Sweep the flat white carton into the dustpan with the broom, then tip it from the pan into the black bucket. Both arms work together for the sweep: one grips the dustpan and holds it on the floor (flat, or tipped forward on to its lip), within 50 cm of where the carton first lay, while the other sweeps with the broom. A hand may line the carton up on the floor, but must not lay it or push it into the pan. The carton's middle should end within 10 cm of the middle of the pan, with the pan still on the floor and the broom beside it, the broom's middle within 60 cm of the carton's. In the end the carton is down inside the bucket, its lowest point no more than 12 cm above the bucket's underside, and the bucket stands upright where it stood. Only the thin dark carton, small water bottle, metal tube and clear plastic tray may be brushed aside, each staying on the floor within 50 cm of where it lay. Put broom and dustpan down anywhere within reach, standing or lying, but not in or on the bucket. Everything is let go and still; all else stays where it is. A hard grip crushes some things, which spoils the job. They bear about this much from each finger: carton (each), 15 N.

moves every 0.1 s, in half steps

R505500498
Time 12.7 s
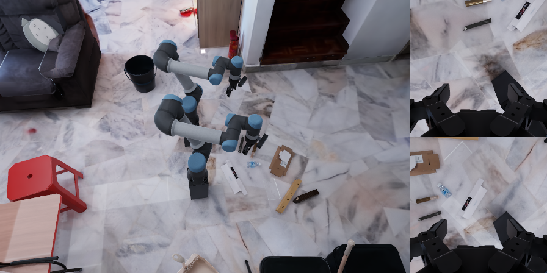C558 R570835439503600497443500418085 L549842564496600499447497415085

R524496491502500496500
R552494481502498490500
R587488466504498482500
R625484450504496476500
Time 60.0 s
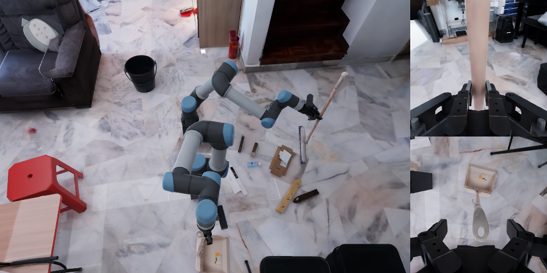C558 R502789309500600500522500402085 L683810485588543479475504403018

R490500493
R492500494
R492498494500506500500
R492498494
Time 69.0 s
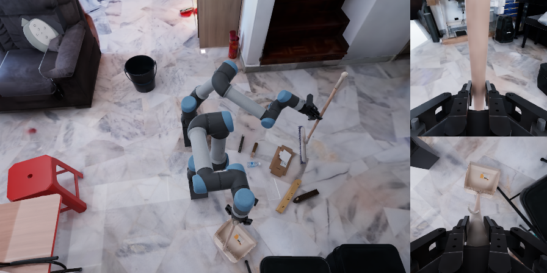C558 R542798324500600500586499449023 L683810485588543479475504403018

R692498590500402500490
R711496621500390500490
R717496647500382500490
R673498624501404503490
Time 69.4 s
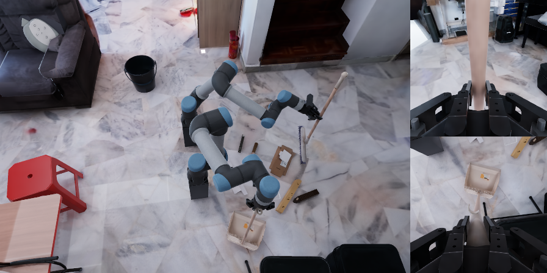C558 R568798338501600499600499493022 L683810485588543479475504403018

R679498646501398503490
R670498660499398502490
R663498667500398500490
R642498660500406500490
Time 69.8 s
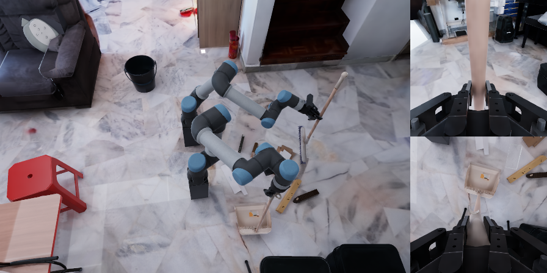C558 R589797356501600499594500535022 L683810485588543479475504403018

R607500630500426500490
R571500588500450500490
R540502553500470500490
R521502527502484501490
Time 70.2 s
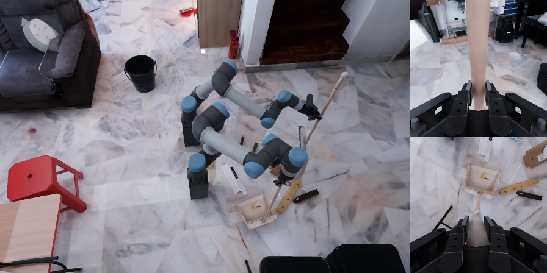C558 R598797368501600500583500556022 L683810485588543479475504403018

R510502511502494501490
R507502503
R504502502
hold
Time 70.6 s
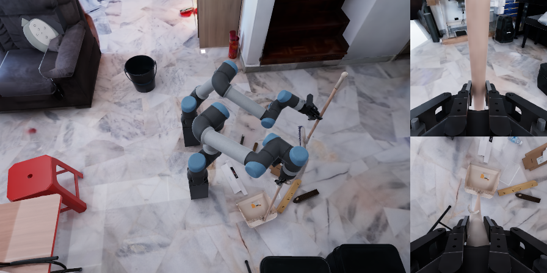C558 R599797370501600500581499558022 L683810485588543479475504403018

hold
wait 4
L496506498500502500490
L486526498502510505490
L469556497507518510490
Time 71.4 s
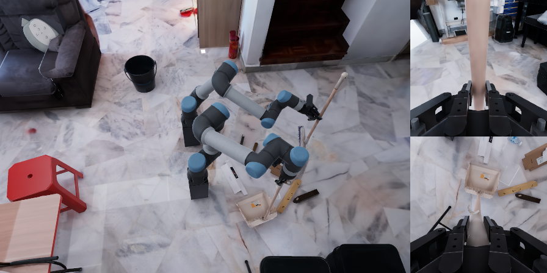C558 R600797370500600500581499558022 L683811485587543478474504403018

L444592497510532517490
L414628497514544523490
L380658500513556530490
L343682504513564534490
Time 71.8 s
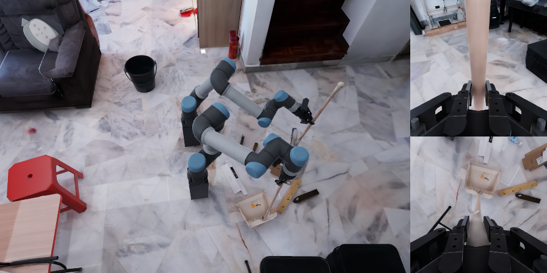C558 R600797370500600500581499558022 L674825485578553467458506409018

L305696511510572537490
L338652510507558529490
L312652516502562531490
L283648521495566531490
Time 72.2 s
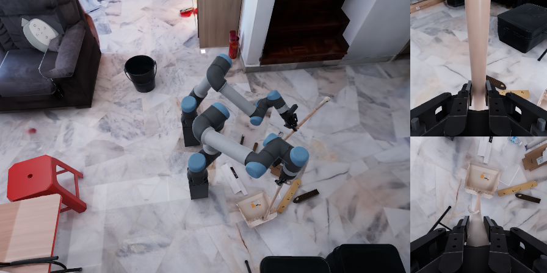C558 R600797370500600500581499558022 L656845485562563453438502422018

L322614518493552525490
L288614525488556527490
L262608529484558528490
L306580524486546522490
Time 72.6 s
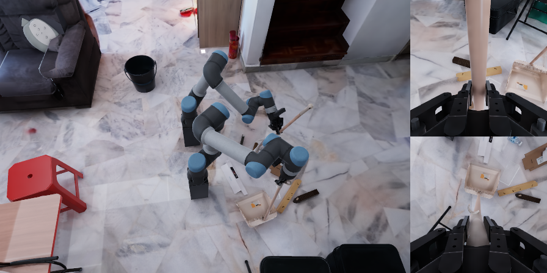C558 R600797370501600500581499558022 L628862488538568437419490442018

L280576528481550522490
L267564533475550522490
L251554535470550524490
L302538529474538519490
